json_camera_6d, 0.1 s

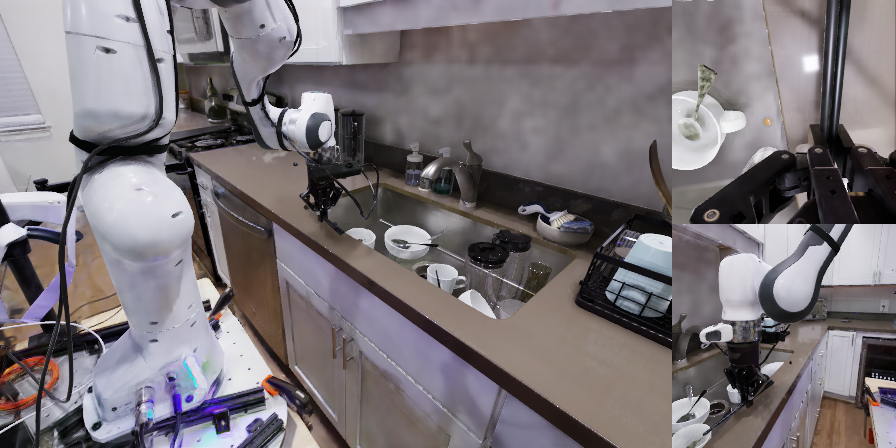R -40 -21 967, 2 89 45, -88 23 -42, 12. Camera 458, -2 -89 -46
{"arm": {"position": [-0.040, -0.021, 0.967], "rotation": [0.477, 0.386, -0.789, -0.878, 0.234, -0.417], "gripper": 0.012}}

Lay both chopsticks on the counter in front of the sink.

{"arm": {"position": [-0.048, -0.009, 0.957], "rotation": [0.515, 0.385, -0.766, -0.857, 0.252, -0.449], "gripper": 0.000}}
